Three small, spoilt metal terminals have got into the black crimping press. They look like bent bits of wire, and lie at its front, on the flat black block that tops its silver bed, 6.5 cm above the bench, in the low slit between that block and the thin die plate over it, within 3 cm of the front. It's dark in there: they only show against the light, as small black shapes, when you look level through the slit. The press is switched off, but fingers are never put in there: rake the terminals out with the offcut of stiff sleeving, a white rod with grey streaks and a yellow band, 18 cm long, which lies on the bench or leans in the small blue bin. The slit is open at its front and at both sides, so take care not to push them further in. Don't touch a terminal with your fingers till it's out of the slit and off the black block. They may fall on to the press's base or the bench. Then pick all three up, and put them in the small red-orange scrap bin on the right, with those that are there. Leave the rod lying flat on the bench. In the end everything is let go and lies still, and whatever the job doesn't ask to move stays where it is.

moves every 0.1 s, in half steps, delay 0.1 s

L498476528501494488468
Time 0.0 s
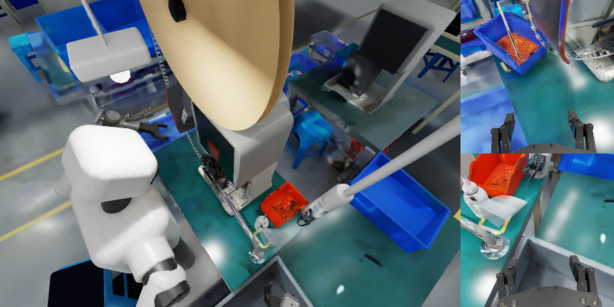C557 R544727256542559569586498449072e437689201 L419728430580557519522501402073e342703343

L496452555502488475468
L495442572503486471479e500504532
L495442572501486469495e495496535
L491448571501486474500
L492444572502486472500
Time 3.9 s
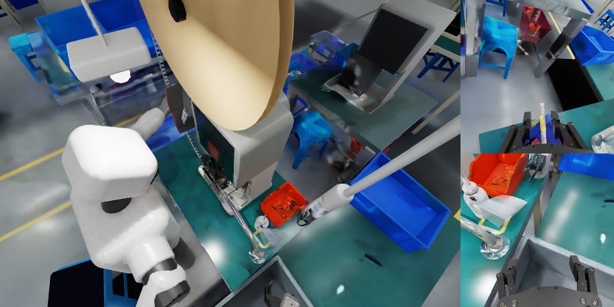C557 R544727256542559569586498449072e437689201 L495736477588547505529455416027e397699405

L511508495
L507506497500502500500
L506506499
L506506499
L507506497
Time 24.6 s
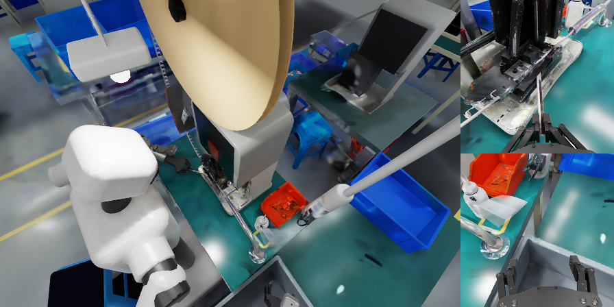C557 R544727256542559569586498449072e437689201 L455744382586542471468500405006e336696354

L518502491500506500496
L507502490500516500496
L498502489500524500496
L490502491500532500496
L482502490500534500496e509482576
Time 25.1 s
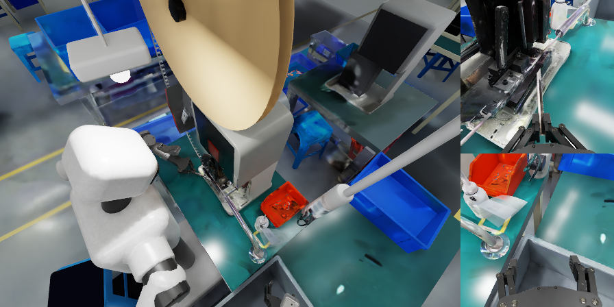C557 R544727256542559569586498449072e437689201 L457744379581541459455500411006e338697362

L486502493502524501496e504476563
L484508492501516503495
L481508489499514502495
L483506493500512500495e500474536
L488504497500510500495e498470539
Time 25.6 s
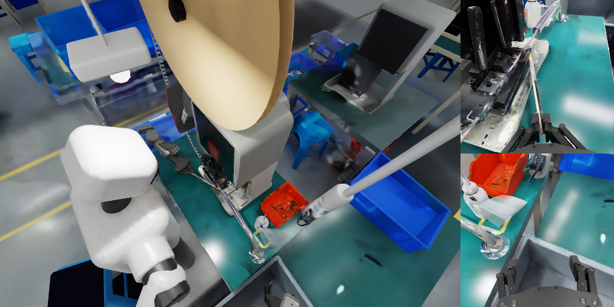C557 R544727256542559569586498449072e437689201 L454744377573541445440501420006e339694373

L486510495501506503495
L486510495
L486508495499502502495
L489504498e495476521
L491504499e497470527
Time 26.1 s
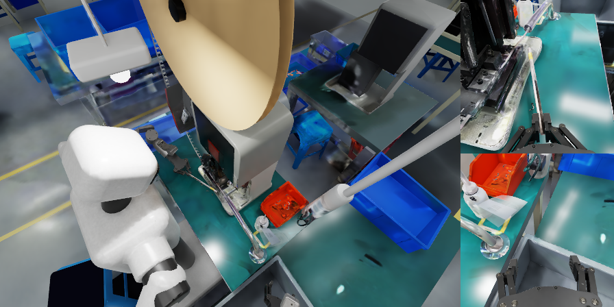C557 R544727256542559569586498449072e437689201 L451745376571542443437500423006e338690377

L486510495499504502495
L489508495
L491506499
L491504499e497484512
L491504499502502501495e497480515
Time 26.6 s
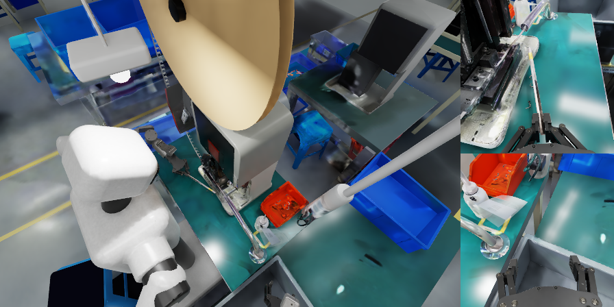C557 R544727256542559569586498449072e437689201 L449746376570541441436500423006e338686380

L488506497
L489506495
L491504496
L492504497500502500495e499488512
L492504497e500486514
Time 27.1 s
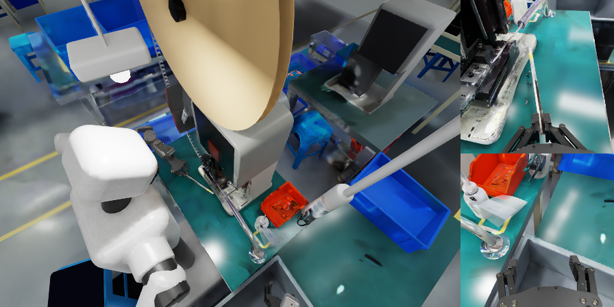C557 R544727256542559569586498449072e437689201 L447747376569542441435500424006e337683381

L491506499
L494504498
hold
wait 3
L491508499498502499495
L483516496498504499495
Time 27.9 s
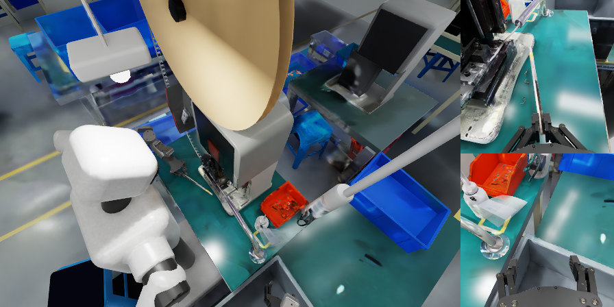C557 R544727256542559569586498449072e437689201 L446748375568542440434500425006e337681383

L482520495
L482520495500504500495
L480520494e502492511
L482520495499504502495e503490514
L478522493
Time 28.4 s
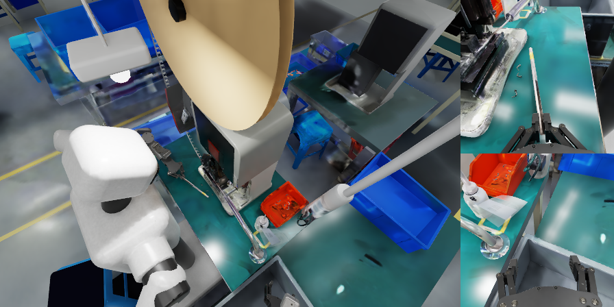C557 R544727256542559569586498449072e437689201 L442752374567541438432501427006e337681383

L480522494500504500495
L480520494
L482520495500504500495
L482520495e504494512
L483520496500504500495e505494513
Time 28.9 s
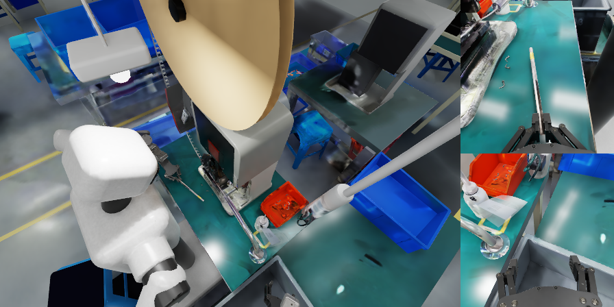C557 R544727256542559569586498449072e437689201 L437757373565541436430501429006e337681383

L486520495
L492520497
L498510499500500500521
L500502500500500500521
L500494500500500500517e503486514
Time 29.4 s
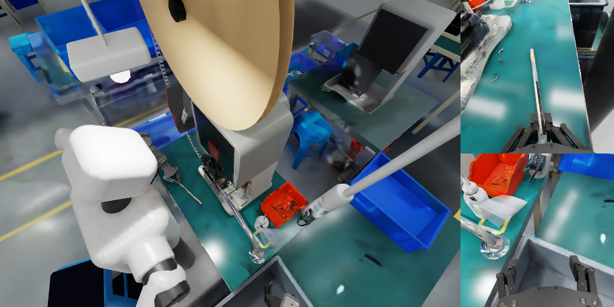C557 R544727256542559569586498449072e437689201 L435761372564541435428500430016e338681385

L500486500e500478517
L499454494
L499422497
L498446496
L494484494
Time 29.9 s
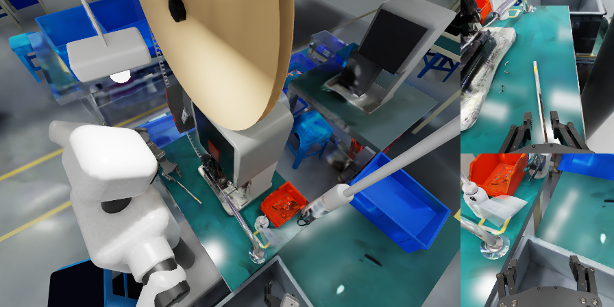C557 R544727256542559569586498449072e437689201 L435750373564541435429501430026e336673387

L498500496
hold
hold
L507504497498496499500e499506494
L524514497498484499500e493522478
L548528496497468501500e489542456
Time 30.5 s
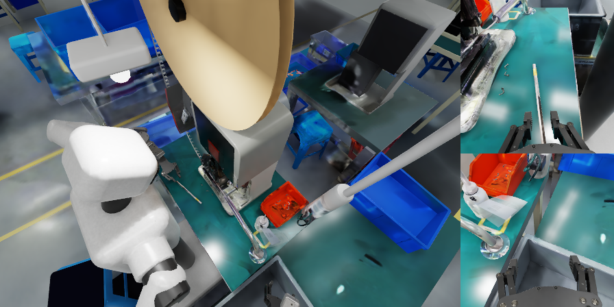C557 R544727256542559569586498449072e437689201 L436750372566541437431500428026e335673385

L572530493497456498500e488558439
L588528492496452495500e495568429
L592520492496452495500e501570426
L589510493497458493500e510566432
L575500493499466494500e514554444
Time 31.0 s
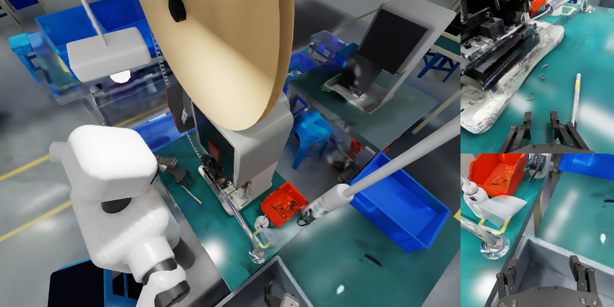C557 R544727256542559569586498449072e437689201 L454758372586540467464500407026e334687371

L549496495498480496500e512534465
L522494496498492496500e506516484
L507498500
hold
hold
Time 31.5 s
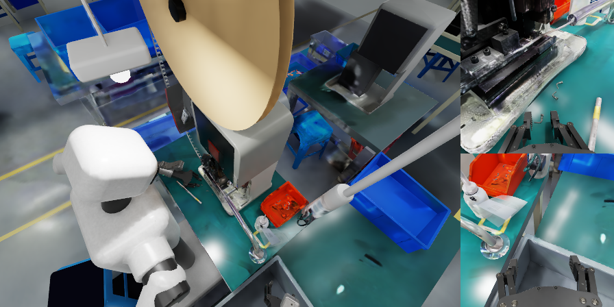C557 R544727256542559569586498449072e437689201 L463758372590537478476500403026e336693364

hold
L503502499
L504504501
L504508501
L504508501
L503506499
L502506501
